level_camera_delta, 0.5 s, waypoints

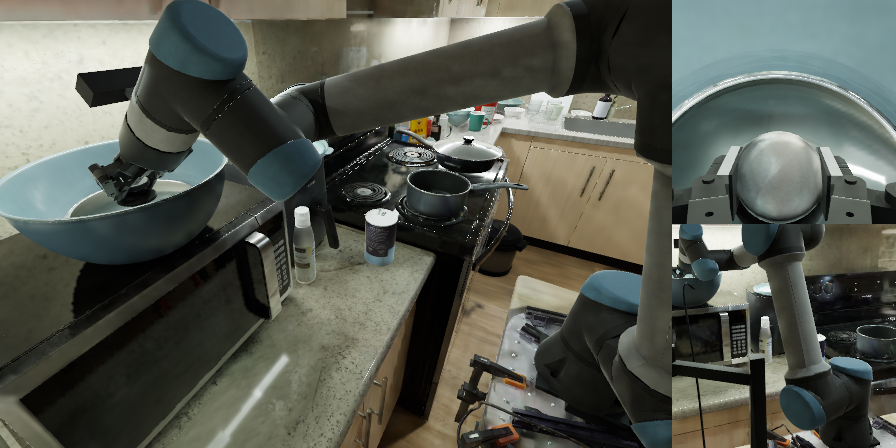R -304 208 441, -65 67 36, 49 0 87, 37. Camera 533, 0 53 85, 100 0 0

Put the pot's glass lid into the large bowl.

R496522503497500495463
